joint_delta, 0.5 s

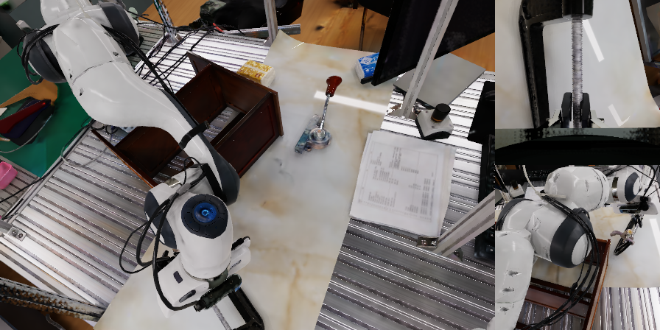R joints -27 51 -7 -72 -18 124 49, 613 -451 105, -14 -29 -95, -42 -85 32, 11. Camera 857 -437 795, -38 40 -84, 88 44 -19

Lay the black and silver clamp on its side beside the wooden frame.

R378570585551606517366489
